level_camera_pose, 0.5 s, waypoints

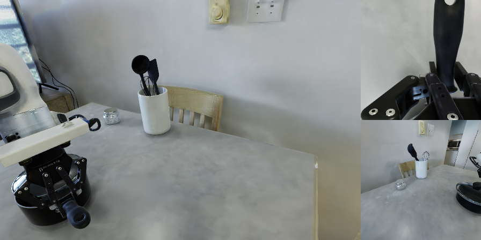R -264 352 294, 25 94 -24, -69 0 -73, 29. Camera 443, -3 46 89, 100 6 0
R434588324525594476431500427029

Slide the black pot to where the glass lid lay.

R407587321504594466401500488000
